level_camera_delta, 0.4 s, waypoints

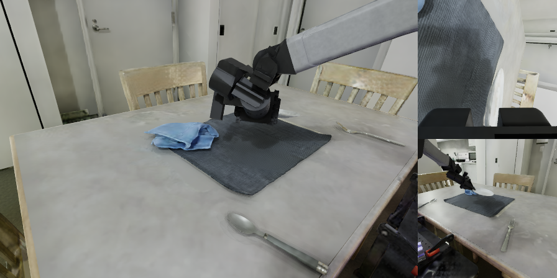R 184 216 554, 26 49 83, 13 -87 47, 4. Camera 314, 2 47 88, 100 -5 0

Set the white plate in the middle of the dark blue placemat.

R447506480500486501496
